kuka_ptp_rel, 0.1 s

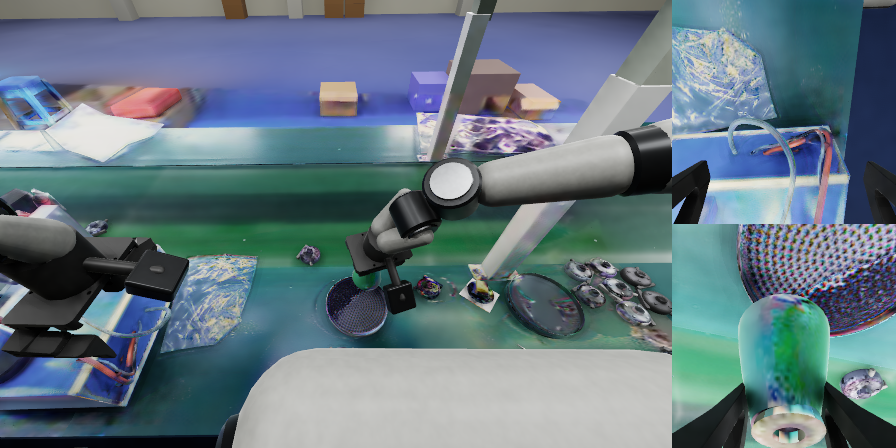R joints -78 42 -91 -123 -54 -20 -57, 368 0 98, 30 9 -95, -31 95 0, 39. L joints -94 131 -95 -144 -8 4 -79, 206 327 216, -1 -1 -100, -100 1 1, 89. Torso joints 560. Base. Camera 64 60 528, 69 1 -72, 1 -100 -1

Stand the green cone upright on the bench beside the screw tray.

R: PTP_REL {A1 0.78, A2 -4.78, A3 0.04, A4 0.54, A5 1.89, A6 2.57, A7 -3.12}
R: GRIP(0.0)
